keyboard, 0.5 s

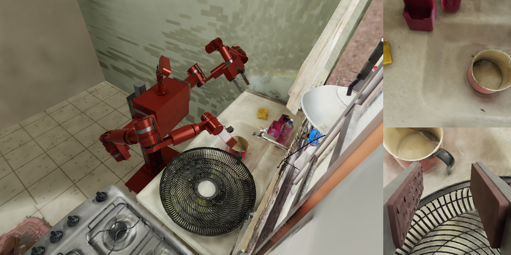R 215 806 702, 50 82 28, 50 -1 -87, 32. L 321 665 1014, 56 74 -36, -54 0 -84, 94. Base. Head 42 34. Camera 997, 0 71 71, 100 0 0

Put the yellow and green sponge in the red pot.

B 13 -21 -2.3
